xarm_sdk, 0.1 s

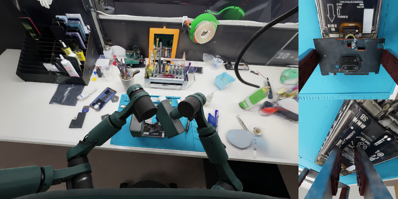R 454 -31 26, -1 49 -87, -86 -45 -24, 13. L 451 45 43, 1 1 -100, -100 9 0, 66. Base. Head 0 57. Camera 212 1 638, 55 0 -83, 1 -100 0
right.set_servo_cartesian([453.5, -30.6, 26.4, -164.5, 24.9, -55.9])
right.set_gripper_position(127)
left.set_servo_cartesian([451.3, 45.3, 43.2, -179.7, 0.5, -95.3])
left.set_gripper_position(652)
base.move(0.0, 0.0, 0.0)
head.move(0.0, 57.3)

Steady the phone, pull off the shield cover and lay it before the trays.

right.set_servo_cartesian([453.3, -30.9, 26.5, -164.4, 25.0, -55.8])
right.set_gripper_position(120)
left.set_servo_cartesian([452.4, 43.8, 48.8, -179.3, 0.2, -95.6])
left.set_gripper_position(491)
